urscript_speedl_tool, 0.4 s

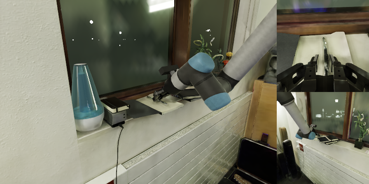R 87 256 720, -45 65 62, 81 -1 59, 24. Camera 288, -1 30 95, 100 2 0

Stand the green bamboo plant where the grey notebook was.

speedl(in_tool([0.013, 0.112, -0.187, 0.01, 0.00, 0.00]), a=5)
rq_move(59)
